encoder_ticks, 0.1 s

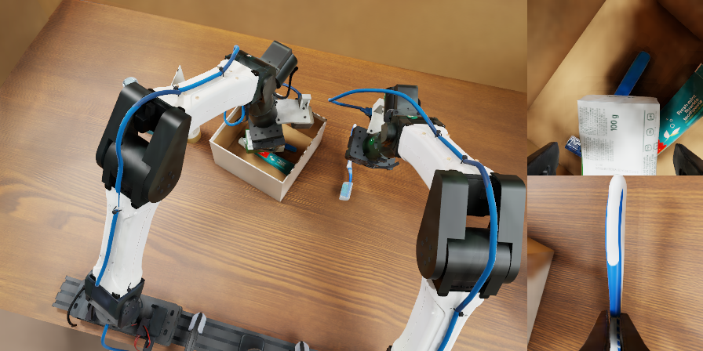R joints 13 121 82 -32 -16 12, 445 -109 43, 26 33 -91, 9 -94 -32, 8. L joints -20 125 98 -51 4 48, 434 84 61, 16 -14 -98, -91 -39 -9, 75. Camera -17 -22 823, 41 11 -90, 27 -96 1
2192,3425,2986,1685,1868,2182,8,1818,3474,3161,1468,2095,2597,75

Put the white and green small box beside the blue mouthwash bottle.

2193,3441,2960,1698,1867,2184,0,1821,3500,3153,1478,2096,2594,75
